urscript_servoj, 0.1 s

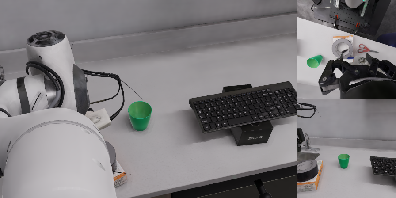R joints -5 -39 14 -155 10 117 -14, 334 61 169, -1 1 -100, -26 97 1, 82. Camera -194 11 874, 66 -19 -72, -27 -96 1
servoj([-0.0887, -0.6823, 0.2425, -2.7121, 0.1826, 2.0495, -0.2428])
rq_move(0)

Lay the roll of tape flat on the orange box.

servoj([-0.0897, -0.7013, 0.2412, -2.7199, 0.1682, 2.0421, -0.2419])
